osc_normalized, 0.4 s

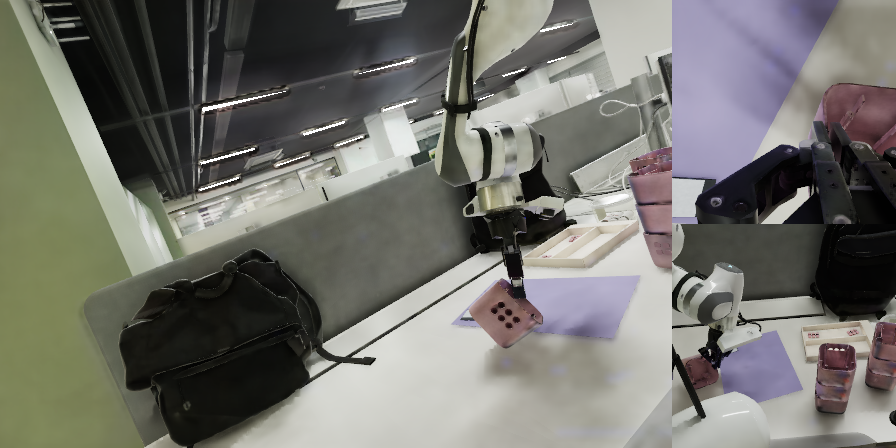R 445 123 92, -13 29 -95, -70 65 30, 4. Camera -83 600 399, 95 -30 -7, -31 -88 -36

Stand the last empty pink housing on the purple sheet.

[-0.028, -0.219, 0.048, -0.141, 0.330, -0.291, 1.00]
